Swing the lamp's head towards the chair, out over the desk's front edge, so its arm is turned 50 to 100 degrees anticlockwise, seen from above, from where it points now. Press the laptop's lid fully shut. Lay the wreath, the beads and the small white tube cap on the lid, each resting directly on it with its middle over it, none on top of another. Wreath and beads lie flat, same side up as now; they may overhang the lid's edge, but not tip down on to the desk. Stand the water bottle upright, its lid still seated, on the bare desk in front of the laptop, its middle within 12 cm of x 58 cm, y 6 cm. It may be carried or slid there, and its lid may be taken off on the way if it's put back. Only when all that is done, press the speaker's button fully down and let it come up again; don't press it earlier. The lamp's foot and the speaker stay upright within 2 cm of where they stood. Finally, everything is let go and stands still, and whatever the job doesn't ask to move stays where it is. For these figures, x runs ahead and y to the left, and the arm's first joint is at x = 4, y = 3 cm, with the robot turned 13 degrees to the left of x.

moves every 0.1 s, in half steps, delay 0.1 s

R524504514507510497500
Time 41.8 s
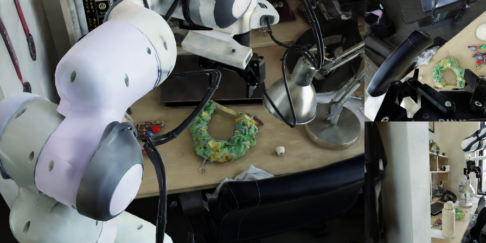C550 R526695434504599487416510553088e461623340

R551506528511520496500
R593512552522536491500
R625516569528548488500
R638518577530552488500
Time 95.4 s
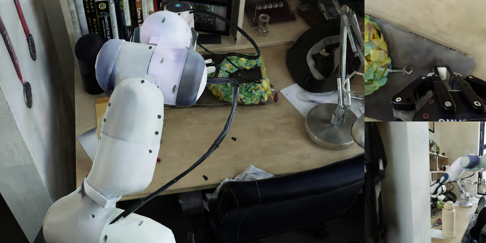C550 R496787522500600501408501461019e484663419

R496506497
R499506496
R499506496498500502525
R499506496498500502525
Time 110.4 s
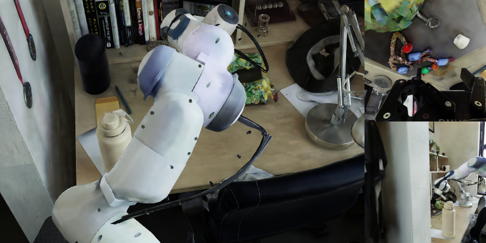C550 R493777534457586526441495419078e504668412

R443504298506422517500
R446500304508424517500
R451498311510424516505
R455498313510424516505
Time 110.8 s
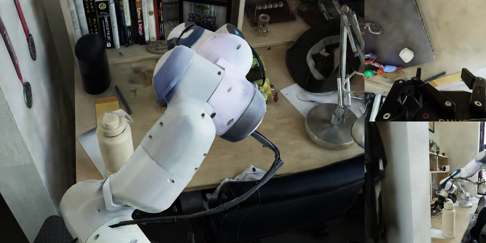C550 R485779505443582506478492403080e511661401

R459498314510424514506
R460498316510424514500
R458500330510428514500
R456500342510430514500
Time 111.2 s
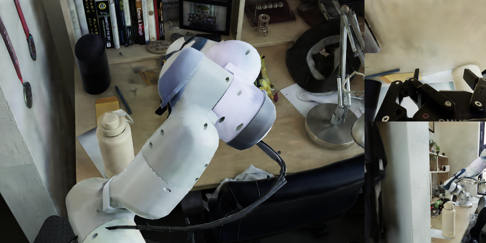C550 R477781474438576482521494402086e514656393

R451504378510448512500
R448506412509464507500
R467502451507480505500
R487496480508490501500
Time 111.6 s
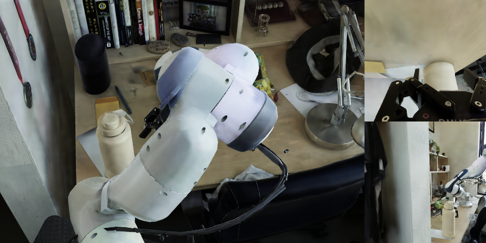C550 R468784457439573468542496410086e513653391

R504494501510496499500
R511494510512498500500
R510494512512498500500
R510494512510498499500
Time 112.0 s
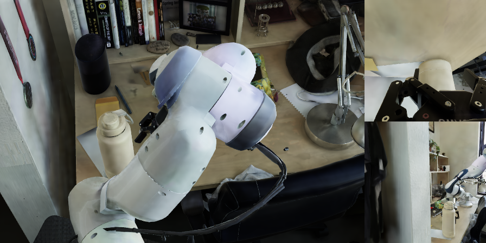C550 R467784456440573468544497410086e513652390

R507494509508500501500
R503494508
R497496506
R495496503
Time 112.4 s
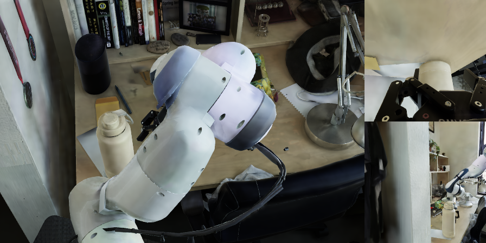C550 R469783457441575470545499411086e512651390

R493498503
R496498501
hold
hold
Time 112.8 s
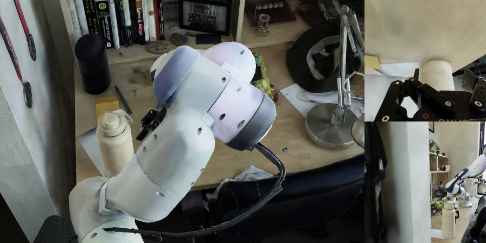C550 R468783457440574470544500410086e512651390

hold
hold
R481508491497500504500
R464514485495500507500
R447518476495500509500
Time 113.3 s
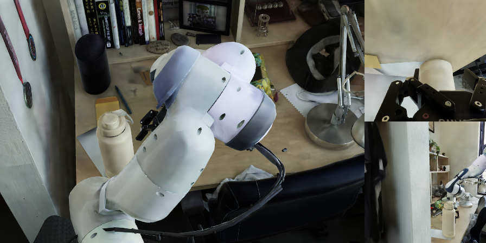C550 R467783456439573470544499410086e512651390

R437518477494500511500
R440516481497500510500
R449514489499500508500
R457510492
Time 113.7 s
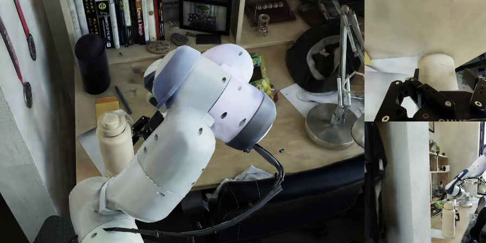C550 R460784452437571468544499410086e512651390

R462508494
R464506495
R466506495
R466504495
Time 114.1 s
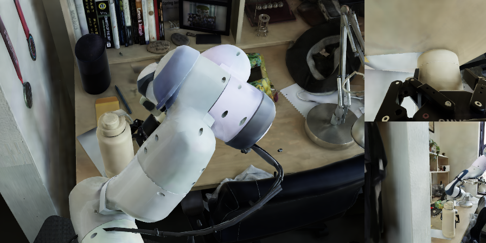C550 R455785450436570468544500410086e512651390

R467504493
R474502496500500500460
R482502499498500500460
R490502501498500500460
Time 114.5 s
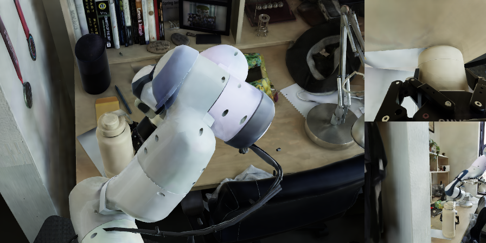C550 R452785449435570469544501410086e512651390

R492502501
R492502501
R492502501
R492502501
R492502501
R493502503
R493490503
R495480503
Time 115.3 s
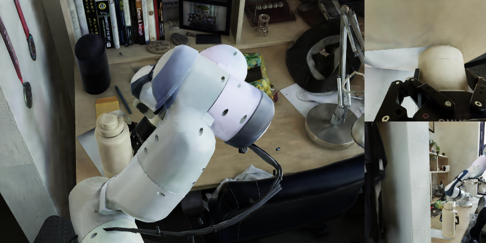C550 R451785449435569468544500410086e512651390

R497470504
R501460504
R506464503
R510468499
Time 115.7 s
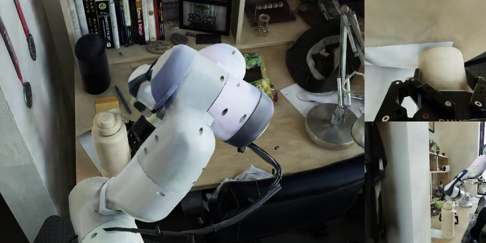C550 R449784449435569468544500410086e511651390

R515472496
R513476494
R513476494
R513476496
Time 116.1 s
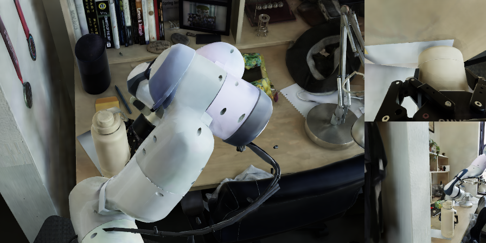C550 R449783449435570469544501410086e511649389

R511478496
R509484495
R505490497
hold
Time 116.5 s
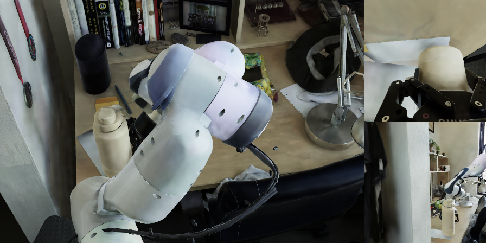C550 R451780449435570469544500410086e510648388

hold
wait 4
R521502511
R542502518
R571502529500506500490
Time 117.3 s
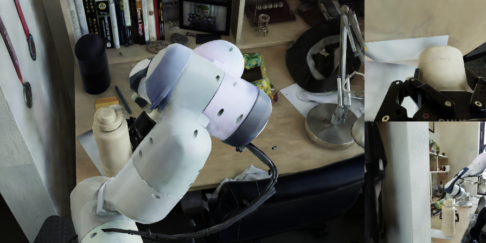C550 R452779449435569468544499410086e510648387

R594504536502510500490
R606506538502516502490
R608508536502518502490
R604508535502520502490
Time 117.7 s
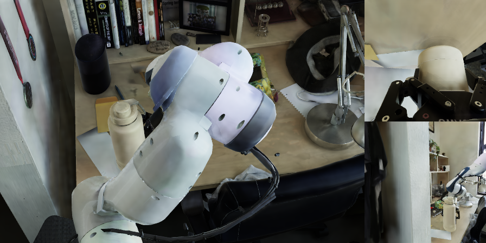C550 R463779453434570473537499407086e512648386

R600510537501522504490
R595510538501522504490
R593510538501524506490
R593510540501524506490
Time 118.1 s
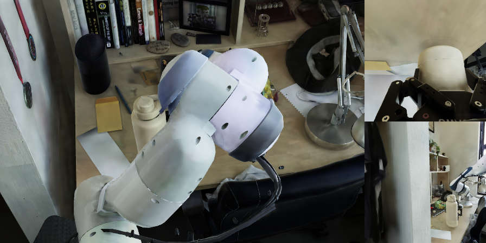C550 R479779457432571481525499403086e515649383

R593512540501526506490
R593512540501526506490
R593514538501526506490
R593514538499526506490
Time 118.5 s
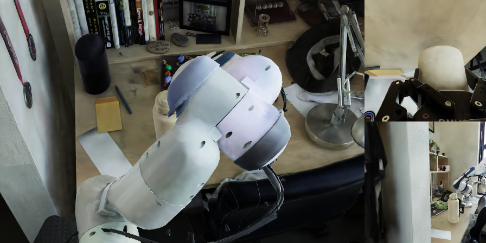C550 R493778462431571491512500401086e518651380

R595514538499528508490
R595518538497526508490
R596522536497526506490
R575534529497518506490
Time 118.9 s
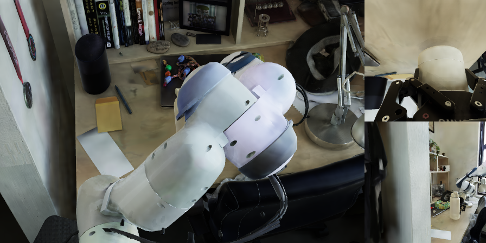C550 R508778467430571501500501400086e522654379

R551544524497510506490
R526546516497506506490
R513548510495502505490
R505548505495500503490
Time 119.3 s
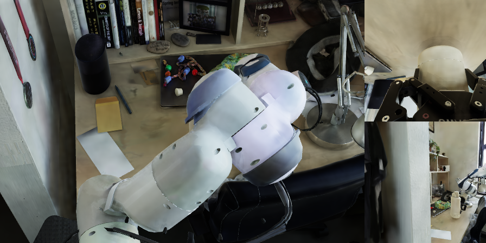C550 R516780470429570506493502400086e525659379

R506548503
R506542501
R508538501
R508534499
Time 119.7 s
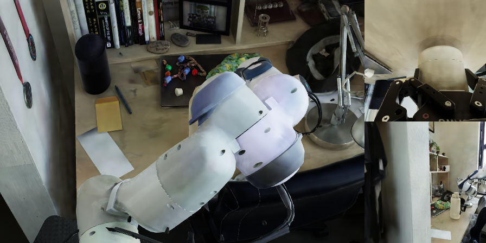C550 R515782470428569507493502400086e527661380

R508532499
R508532497
R508532497
R506528499
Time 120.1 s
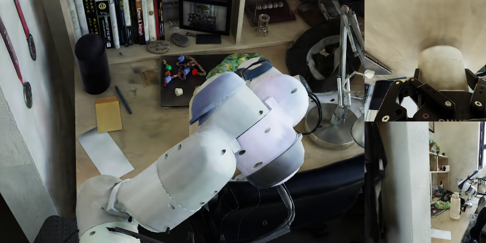C550 R516783470428569506493502400086e527661380

R504520501
R502510500
R502508500
R502506498
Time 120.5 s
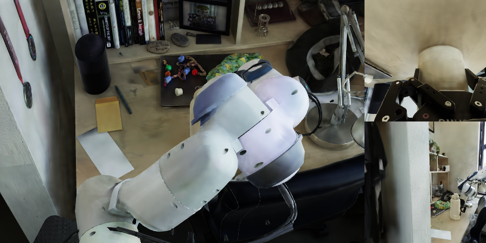C550 R516785470428569505494500400086e528663381

R502506498
R502506498
R502506498500500500514
R502506498
R502506498
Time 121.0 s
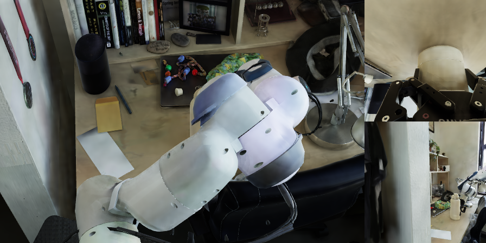C550 R516785470428569504494500400087e528663381

R500506498
hold
hold
hold
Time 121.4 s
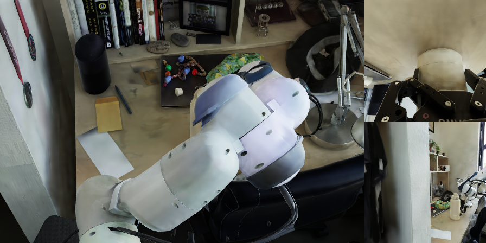C550 R516786470428569504494500400088e528664382

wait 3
R531494498
R561492497
R593468498
R613444500
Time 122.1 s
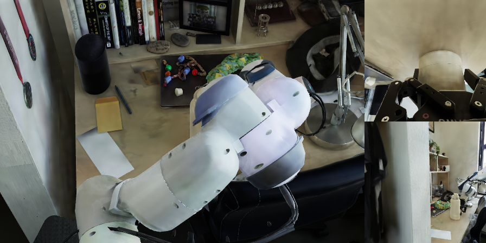C550 R523785470429570505493500400088e528665382

R588428549
R557420597
R522430639499498504489
R500440664497498504489
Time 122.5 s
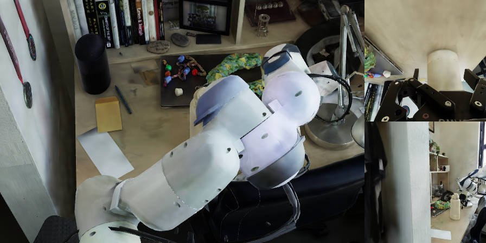C550 R534774477430571506493501400087e528667384

R481446671493506503481
R473450668490516501491
R449450644483536493483
R427446625475554488491
